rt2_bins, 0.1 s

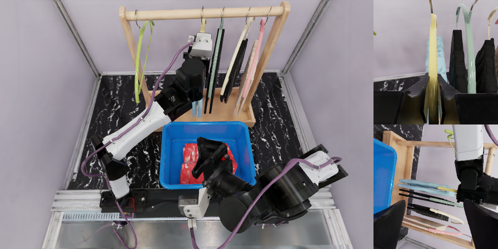R 32 -15 458, 61 70 -35, 33 18 93, 85. L 389 -20 472, 99 -13 6, -13 -99 -2, 11. Camera -165 22 957, 50 0 -87, -1 -100 -1

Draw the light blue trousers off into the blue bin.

0 128 128 128 128 128 128 6 126 128 133 128 128 128 255
